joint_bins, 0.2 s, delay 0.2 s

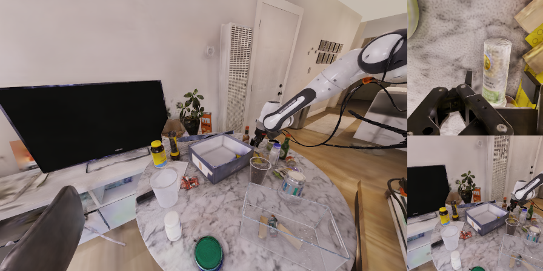R joints -42 54 20 -94 -22 155 -9, 654 -274 26, 19 1 -98, 8 100 2, 63. Camera 331 530 527, 65 -61 -44, -69 -72 -3

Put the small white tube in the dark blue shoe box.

128 128 128 128 129 129 127 25
